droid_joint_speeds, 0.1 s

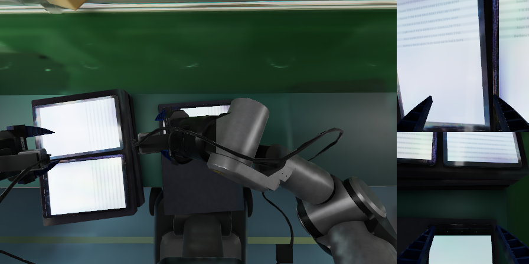R joints -41 -20 39 -108 129 -80 54, 317 102 171, 6 60 -80, 99 9 15, 77. L joints 13 66 19 -110 -100 -82 -9, 283 405 172, 17 -25 -95, -98 -8 -16, 76. Camera 300 -1 734, 4 1 -100, -1 -100 -1

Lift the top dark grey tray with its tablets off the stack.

[-0.04, 0.35, 0.17, 0.35, -0.20, 0.27, 0.05, 0.11, 0.40, 0.53, 0.04, 0.79, 0.70, 0.12, 0.68, 0.12]
